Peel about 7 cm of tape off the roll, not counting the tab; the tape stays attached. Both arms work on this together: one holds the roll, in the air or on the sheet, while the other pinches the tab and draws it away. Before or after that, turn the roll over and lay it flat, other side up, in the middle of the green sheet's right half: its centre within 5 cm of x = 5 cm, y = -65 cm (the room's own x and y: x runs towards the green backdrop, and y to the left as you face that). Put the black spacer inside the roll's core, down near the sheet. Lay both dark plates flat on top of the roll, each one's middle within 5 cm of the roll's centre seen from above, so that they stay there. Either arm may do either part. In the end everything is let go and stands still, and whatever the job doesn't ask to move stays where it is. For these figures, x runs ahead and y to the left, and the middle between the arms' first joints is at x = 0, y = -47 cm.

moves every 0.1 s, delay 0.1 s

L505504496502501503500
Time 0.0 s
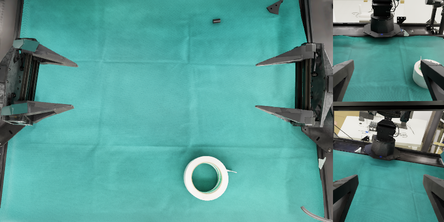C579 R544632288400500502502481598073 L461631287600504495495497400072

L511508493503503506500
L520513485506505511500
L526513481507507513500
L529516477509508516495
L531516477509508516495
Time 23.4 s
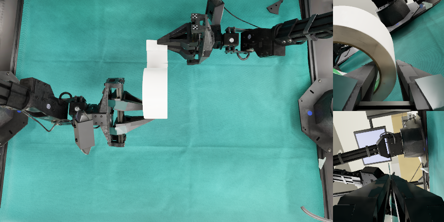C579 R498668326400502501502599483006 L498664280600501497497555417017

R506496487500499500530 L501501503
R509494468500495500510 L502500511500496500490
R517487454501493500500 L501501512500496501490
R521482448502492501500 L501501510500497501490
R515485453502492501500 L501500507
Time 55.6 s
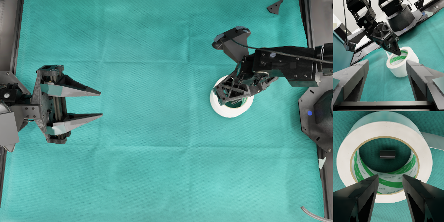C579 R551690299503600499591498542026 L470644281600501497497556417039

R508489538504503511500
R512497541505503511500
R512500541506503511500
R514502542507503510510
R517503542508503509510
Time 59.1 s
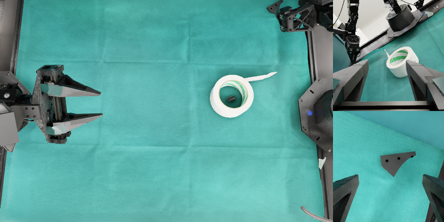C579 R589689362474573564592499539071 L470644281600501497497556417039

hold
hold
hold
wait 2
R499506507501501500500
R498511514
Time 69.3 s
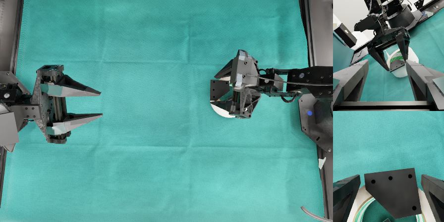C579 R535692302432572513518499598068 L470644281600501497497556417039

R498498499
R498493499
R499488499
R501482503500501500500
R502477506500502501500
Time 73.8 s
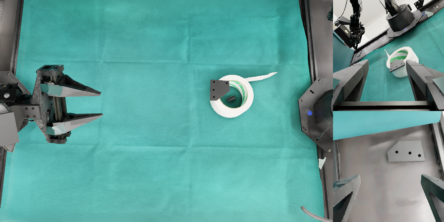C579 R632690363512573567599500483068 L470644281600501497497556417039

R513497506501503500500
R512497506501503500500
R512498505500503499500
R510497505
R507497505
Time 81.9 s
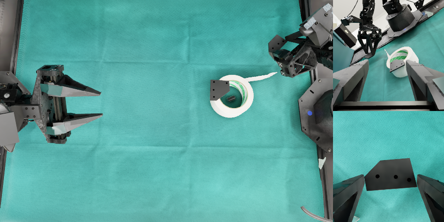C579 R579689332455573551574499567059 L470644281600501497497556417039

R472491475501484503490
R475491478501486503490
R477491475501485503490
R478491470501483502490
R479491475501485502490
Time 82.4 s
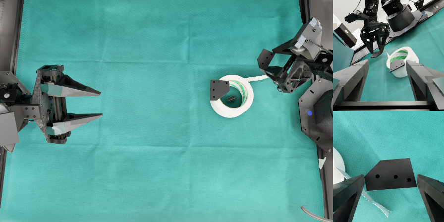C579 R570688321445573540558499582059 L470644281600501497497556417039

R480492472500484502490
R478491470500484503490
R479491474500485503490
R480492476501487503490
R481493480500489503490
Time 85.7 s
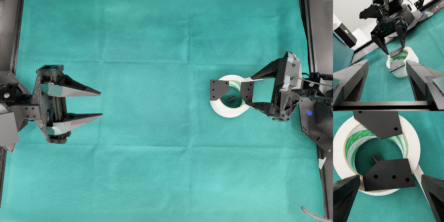C579 R559692302432571518525500597069 L470644281600501497497556417039

R498501500
R498500500
R498492500
R498484500
R496471500
R491458501
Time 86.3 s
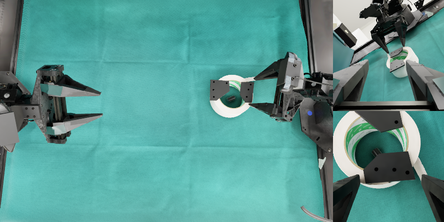C579 R561691301435574517524499597069 L470644281600501497497556417039

R490451502501500504500
R490448502501500504500
R490453502500500504500
R490459502500500504500
R491470502500500504500
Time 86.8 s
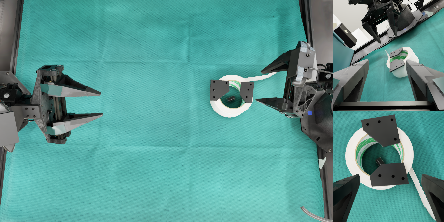C579 R561676301435574516523499597069 L470644281600501497497556417039

R491479503500501504500
R490483503501501504500
R491486503501501504500
R490485503501501504500
R490486502500500504500
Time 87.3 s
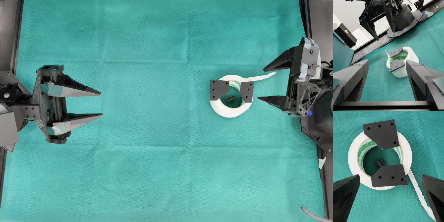C579 R561673301435574517523499597069 L470644281600501497497556417039

R492489501500500503500
R496494501
R498497501
hold
hold
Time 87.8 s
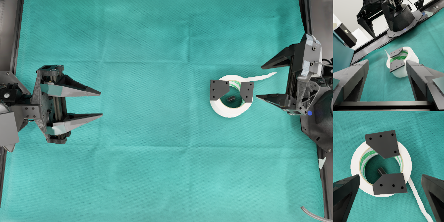C579 R559670301433572517523499597069 L470644281600501497497556417039

hold
hold
hold
hold
hold
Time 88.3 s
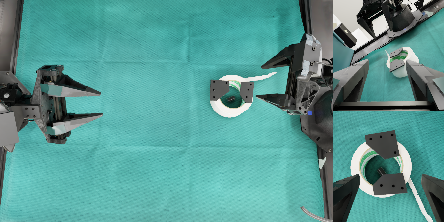C579 R559670301433572517523499597069 L470644281600501497497556417039

hold
hold
hold
hold
hold
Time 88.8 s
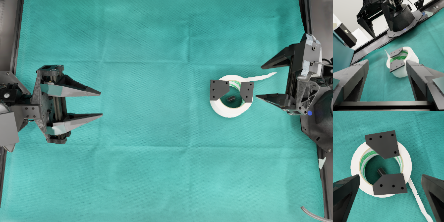C579 R559670301433572517523499597069 L470644281600501497497556417039

done
